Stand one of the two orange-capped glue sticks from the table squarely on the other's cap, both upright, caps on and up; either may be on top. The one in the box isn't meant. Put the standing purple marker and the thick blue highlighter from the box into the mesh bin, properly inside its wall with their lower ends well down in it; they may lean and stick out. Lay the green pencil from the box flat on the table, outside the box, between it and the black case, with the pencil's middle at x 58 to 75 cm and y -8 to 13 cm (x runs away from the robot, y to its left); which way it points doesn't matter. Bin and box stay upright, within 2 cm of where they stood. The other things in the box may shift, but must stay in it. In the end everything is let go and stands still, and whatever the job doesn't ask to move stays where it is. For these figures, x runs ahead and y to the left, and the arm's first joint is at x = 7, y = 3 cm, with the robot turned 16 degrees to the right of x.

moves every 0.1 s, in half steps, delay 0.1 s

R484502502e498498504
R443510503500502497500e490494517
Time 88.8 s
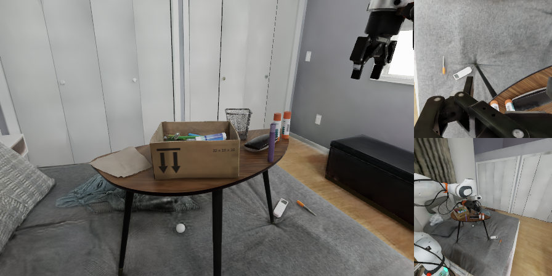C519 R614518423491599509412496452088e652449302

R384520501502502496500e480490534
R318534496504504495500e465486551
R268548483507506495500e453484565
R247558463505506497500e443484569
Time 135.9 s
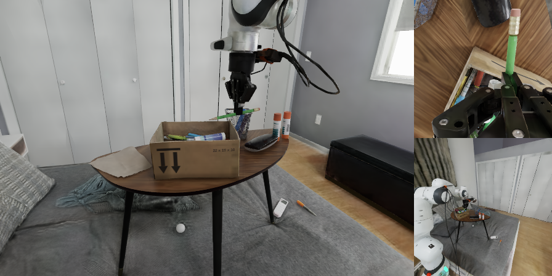C519 R529541431496600498548501412006e616455349

R576496476493464515495
R567506477494464516495
R558512479494466516495
R549514483496470515495
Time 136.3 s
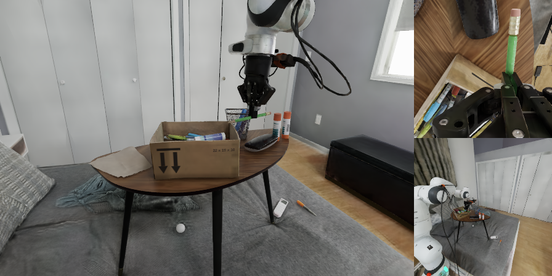C519 R540544429493599491562497421006e621452346

R538510485498476514495
R528504488499478513495
R521498488501482512495
R516494491501486512495
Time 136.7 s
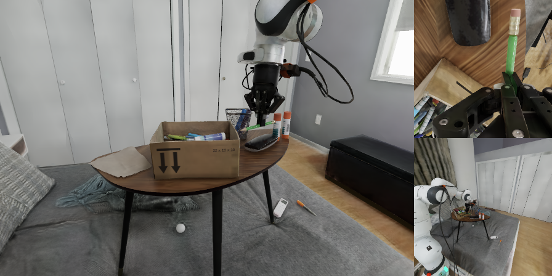C519 R545550428492599486570496429006e622452346

R514492492502488513495
R514490495502488513495
R515490497501488512495
R515490497502490510495
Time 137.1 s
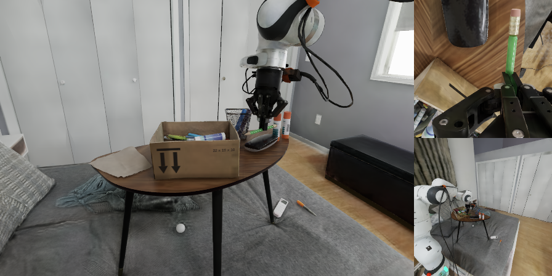C519 R547552427492598485574496433006e622452346

R510484498502492510495
R506482498502494510495
R503478498502496510495
R502476499504496509495
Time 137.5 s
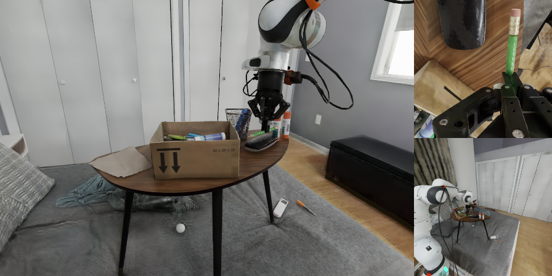C519 R548554427492598484576495435006e623452346

R502476499504496509495
R502476499504496509495
R503478498504498509495
R505482497503500505495
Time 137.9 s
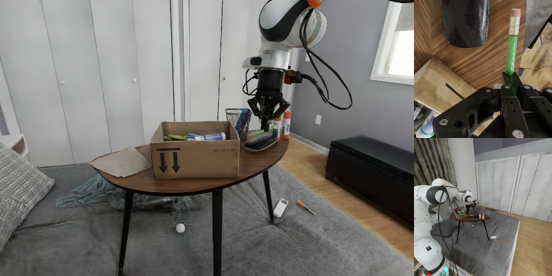C519 R548553427490598484576498436006e623452346

R505490497
R502496496
hold
R497504500
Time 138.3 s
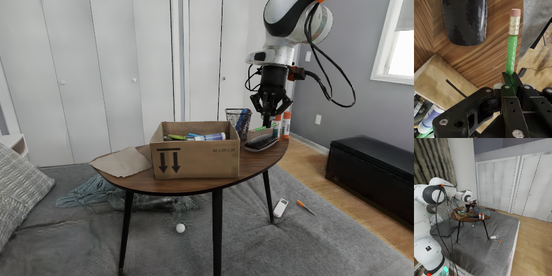C519 R549550427488598486576500436006e625451343

R496504501
R495504503
R495502503
R496502505
R498502504
R498502504
R498502504
R496502505
R495502503
R495500503
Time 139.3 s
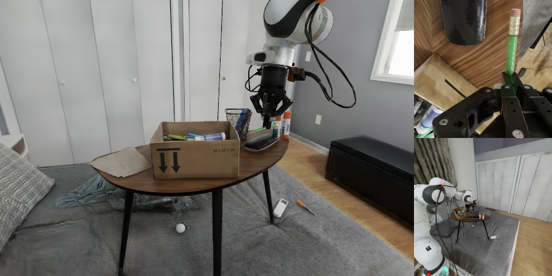C519 R549551426488598485577500436006e625450343

R497500502
R498498504
R498496504
R500498503
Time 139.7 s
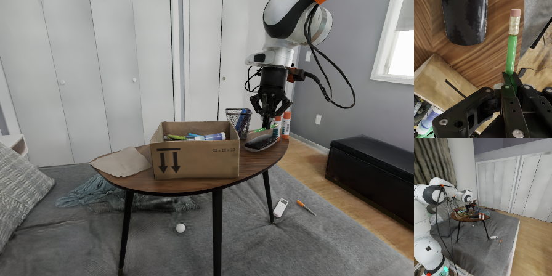C519 R549551426488598485577500436006e624451343

hold
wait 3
R502528496505500497495
R501558494510500490495
R503572493514500488495
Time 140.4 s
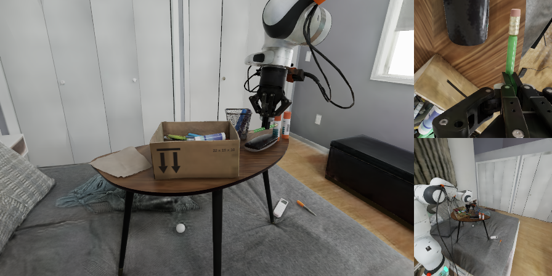C519 R548552427488598486576500435006e624451344

R506584491512498489495
R506580491509498491495
R508570494508498494495
R510558498507498495495
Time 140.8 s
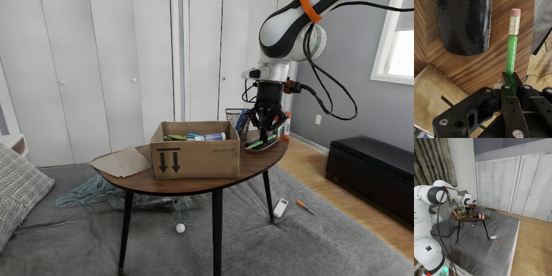C519 R547563426491599489576499435006e622452347

R510544498507498495495
R509536496507498495495
R509528496507498495495
R509526496507498495495
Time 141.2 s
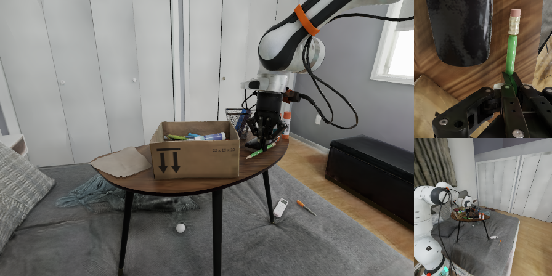C519 R547569427491599489576499435006e621453349

R509526496507498495495
R509526496505498497495
R508526494505498497495
R508522494505498497495
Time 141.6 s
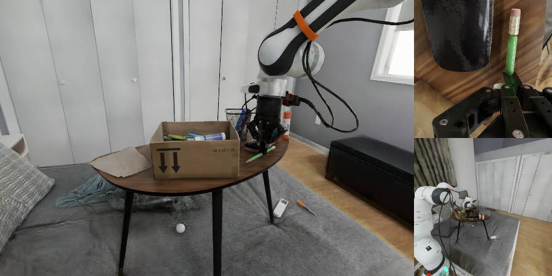C519 R547572427491599489576499435006e620454350

R509516496507496495495
R509512496508496497495
R509508496508496497520
R508506494505496497520
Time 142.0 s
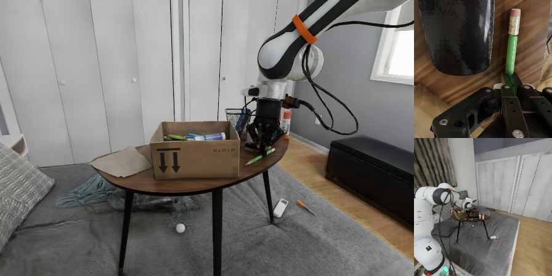C519 R547574427491599489576499435007e620454351

R510506493505496497518
R510506493505496497508
R508504494505498497500
R508502494
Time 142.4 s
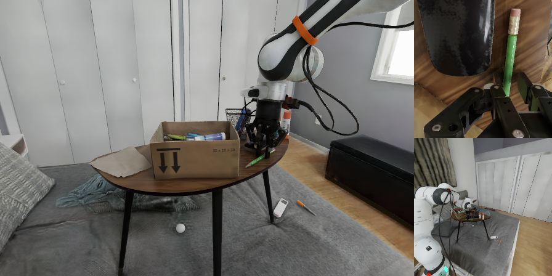C519 R548575426492599490577500436026e620454351

R508498497
R508498497
R508498497
R506498498
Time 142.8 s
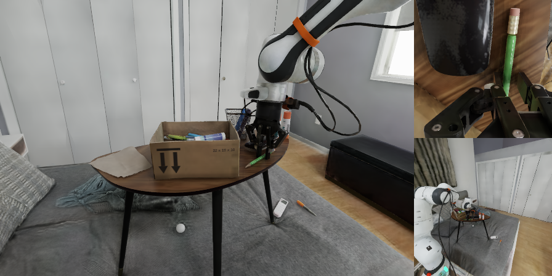C519 R548575426493599491577500436025e620454350

R504498499
hold
hold
hold
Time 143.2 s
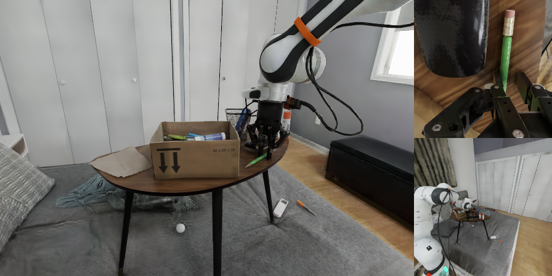C519 R549575426493599491576500436025e620454349

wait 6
R505456514500498500505
R512414528502498499505
R528382554503498498509
R540368574502498496506
R552370591501496494510
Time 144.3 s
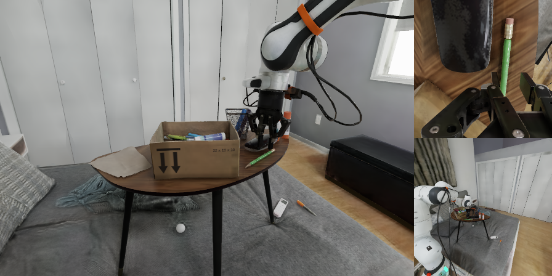C519 R550565430493600494576501435034e622452347

R556382597501494494506
R552412598499492496509
R546436593499492496505
R539456587497492495505
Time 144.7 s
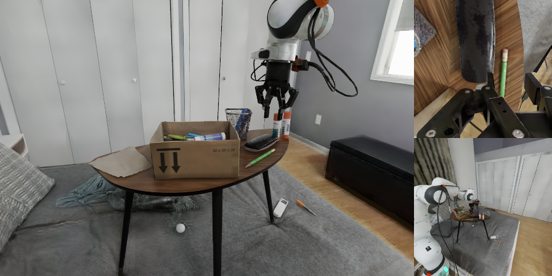C519 R559546443495600498576502435045e625452346

R523480567495492496500
R522492573495492496505
R526500579495492496505
R532500587495492496505
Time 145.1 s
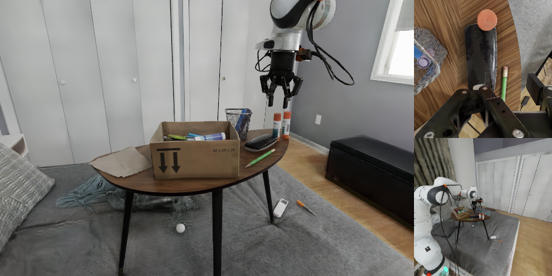C519 R564540453497600500576502435050e625453350

R527502576496492498500
R525502570496494498500
R519504562494494499500
R516506555493492497500
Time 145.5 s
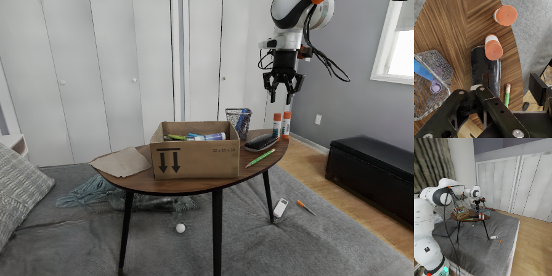C519 R569539463499600502577502436053e624455355

R516506550494492499500
R512508545494492499500
R510510539494494499500
R509510533494494499500
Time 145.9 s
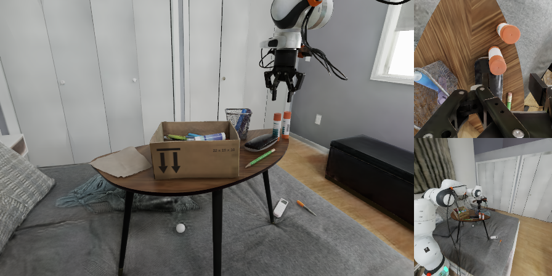C519 R571538468499600502577502436053e623457359

R509510530494494499500
R508510529494494499500
R510508528494494499500
R507510524493494500500
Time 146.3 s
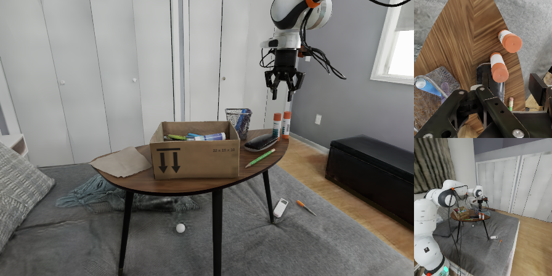C519 R573538471500600503577502436053e623459361

R505510518493494500500
R503512515493494500500
R501512512493494500500
R500512510493492500500
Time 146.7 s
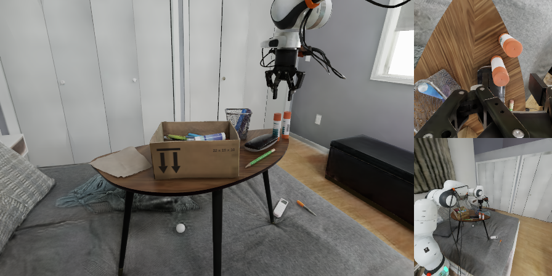C519 R573538473500600503577502436053e623459362

R501512509493492500500
R500510510496494501500
R499508508
R495504503
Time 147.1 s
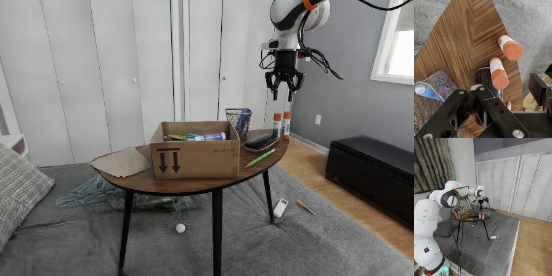C519 R574539474501600501579500438053e622461364

R494498499
R495496496
R497496495
R499498496
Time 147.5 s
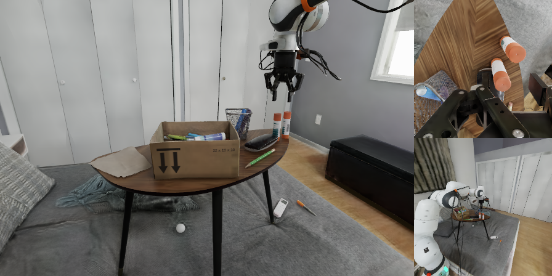C519 R573539475500600500579500439053e622462365

R501498494
R501500494
R501500494
R501500494
R501500494
R490524482
R478550469
R475560464
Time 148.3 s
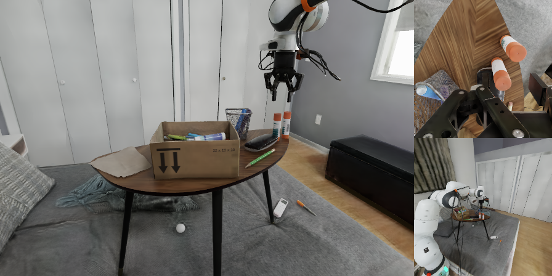C519 R573540474500600500579499439053e622462365

R475568471
R482564478
R488552486506504501500
R493546493506506501500
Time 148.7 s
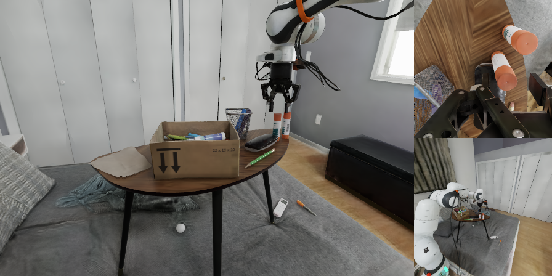C519 R570550470500600498580498440053e622462365

R495538496506506501500
R494534499506504501500
R494530502506504501500
R493528505506504501500
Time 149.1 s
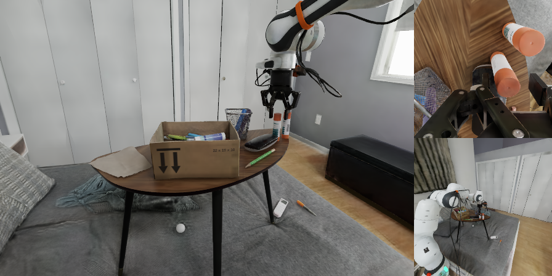C519 R570555468500600497580498440053e622462365

R495524506506504501500
R493526507506504501500
R494528509506504501500
R494528509506504501500
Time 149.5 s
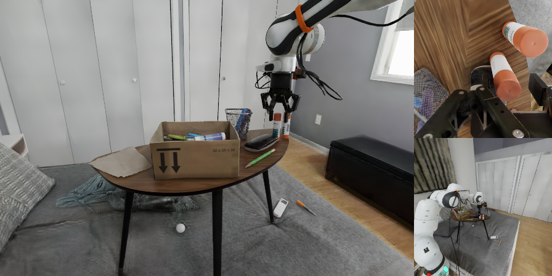C519 R570557468500600497580498440053e622462365

R494524509506504501500
R495518511506504501500
R494512512506504501500
R494510512506504501500
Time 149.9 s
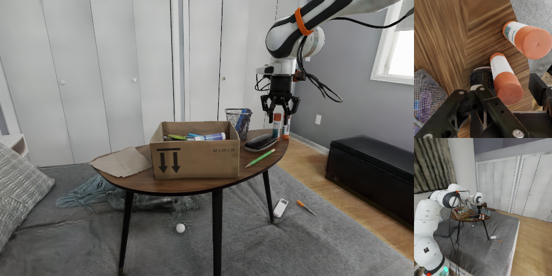C519 R570559468500600497580498440053e622462365

R494510512506504501500
R494510512506504501500
R497510510
R497508507
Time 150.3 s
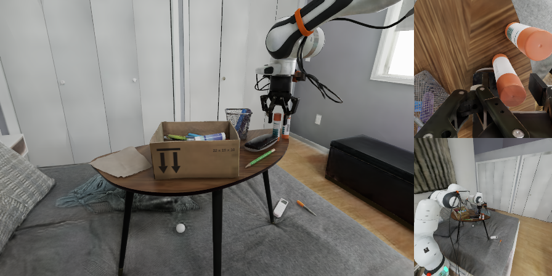C519 R569559468499600499579500439053e621462365

R500506503
hold
hold
hold
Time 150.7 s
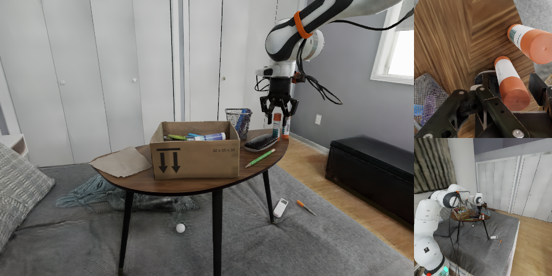C519 R569561469499600500579500438053e621462366

hold
hold
hold
R502498499500500500460
R500498500500500500460
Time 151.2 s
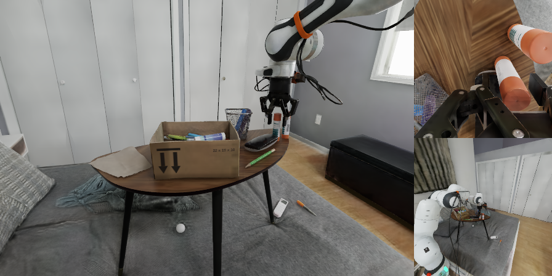C519 R569561469500600500579500438051e621462366

R500498500500500500460
R500498500500500500461
R500498500500500500471
R500498500500500500474
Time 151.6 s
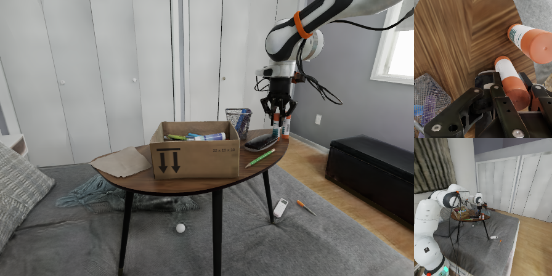C519 R569561469500600500579500438026e621462365

R500498500500500500474
R500498500500500500474
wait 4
R500482500
R500468500
R502424499
R500386497
R503354493
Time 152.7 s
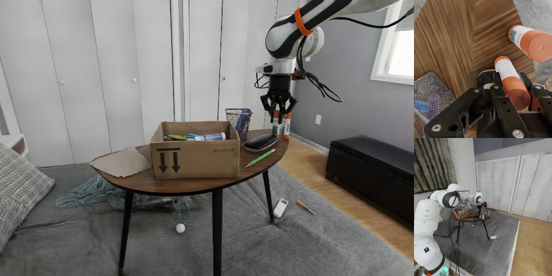C519 R569556470499600501579501438026e621461364

R501340492
R518360502
R535386515
R546436524494498499490
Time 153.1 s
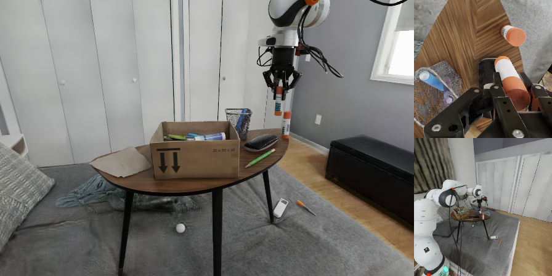C519 R570534470499600503578502438026e623459361

R548476527494498499490
R544502525493496500490
R534514520493494500490
R524514517493494500490
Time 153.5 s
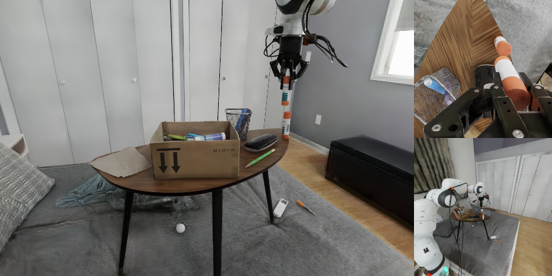C519 R577528474500600503577502437026e624459361

R515510514493494500490
R508512511493494500490
R504516509494494502490
R505520507494494502490
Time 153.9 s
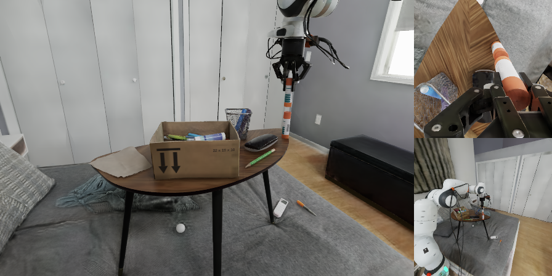C519 R580529475500600502577501437026e625459362

R505520507496496501490
R505516507496496501490
R503512508496496501490
R502508506497496502490
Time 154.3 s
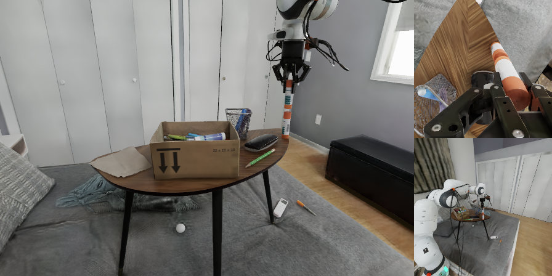C519 R580531475501600501578500437026e625460363

R502506506497496502490
R502506506
R502506506
R502506506
R499504506
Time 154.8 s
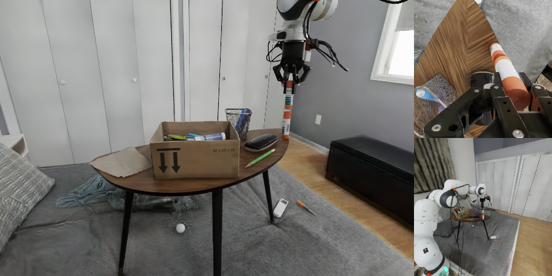C519 R581532475501600501578500437026e625460363

R495500503
R494498502
R496498498
R497498495
